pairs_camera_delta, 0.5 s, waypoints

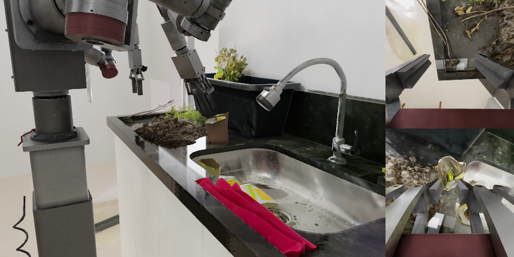R 49 -77 1137, 40 81 43, 67 6 -74, 28. L -249 -152 1505, 4 98 22, 39 18 -90, 82. Camera 326, 0 -97 -24

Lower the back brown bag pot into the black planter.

R: position x=+37 y=-4 z=-140 rotation rx=-3.4 ry=+0.9 rz=+15.2 grip=+1 | L: position x=+0 y=+0 z=+0 rotation rx=+0.0 ry=+0.1 rz=+0.0
